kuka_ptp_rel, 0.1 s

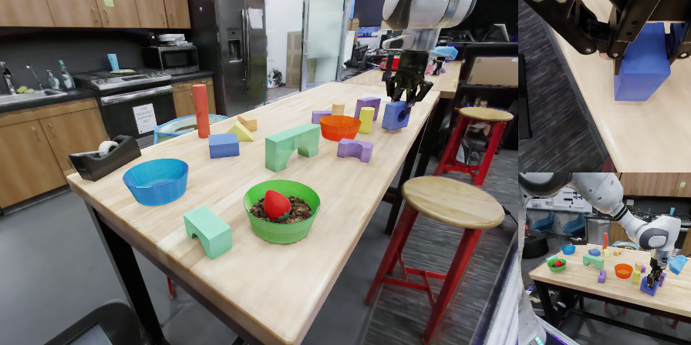R joints -28 17 -16 -114 8 131 -124, 434 -415 64, 0 0 -100, 96 -26 0, 35. Camera 156 430 276, 65 -58 -48, -67 -74 -2

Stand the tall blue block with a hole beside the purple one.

PTP_REL {A1 -0.08, A2 0.34, A3 0.08, A4 0.01, A5 0.14, A6 0.34, A7 -0.11}
GRIP(0.0)
